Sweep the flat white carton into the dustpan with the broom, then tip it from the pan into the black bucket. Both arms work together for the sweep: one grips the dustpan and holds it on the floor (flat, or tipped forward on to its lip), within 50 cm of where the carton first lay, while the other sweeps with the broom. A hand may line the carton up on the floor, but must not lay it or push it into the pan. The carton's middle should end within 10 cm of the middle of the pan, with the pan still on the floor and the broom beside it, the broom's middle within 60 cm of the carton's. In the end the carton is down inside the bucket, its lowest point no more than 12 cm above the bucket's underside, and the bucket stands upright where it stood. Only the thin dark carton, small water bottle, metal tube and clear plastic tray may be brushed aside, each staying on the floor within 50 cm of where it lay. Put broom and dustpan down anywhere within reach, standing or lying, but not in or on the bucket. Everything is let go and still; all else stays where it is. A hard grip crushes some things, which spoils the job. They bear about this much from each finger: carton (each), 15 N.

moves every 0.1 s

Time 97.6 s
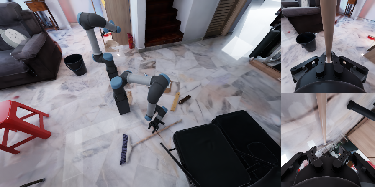C551 R522784342442543431540440430085 L341665680426562525530496595016

L398483520496486495490
L378482514497485494490
L355481505497484494490
L380485501498487495490
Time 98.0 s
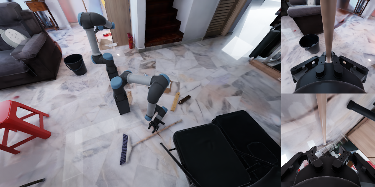C551 R522784342442543431540440430085 L312660684426566514517498599016

L353484490498485495490
L389489489499489496490
L360487474499487496490
L392491477499490497490
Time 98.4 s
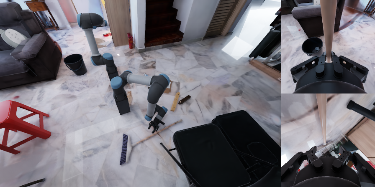C551 R522784342442543431540440430085 L281657681428569505506499600016

L359489457499488496490
L391492464500491497490
L359490440500489497490
L391492451500491498490
